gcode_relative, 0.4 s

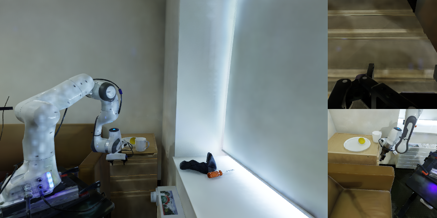R 547 194 247, 26 25 -93, -68 73 1, 83. Camera -209 -852 852, 78 61 -12, 61 -79 0

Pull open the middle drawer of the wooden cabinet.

G91 G1 X-11.7 Y-7.1 Z-0.4 A0.0 B0.0 C0.0 S83.2
